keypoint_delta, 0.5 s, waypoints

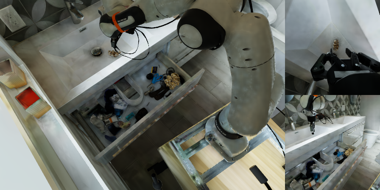R -153 786 726, -9 99 10, -4 10 -99, 60. Camera 789, 0 89 45, 100 0 0

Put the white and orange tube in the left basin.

R520461463503504488515499497
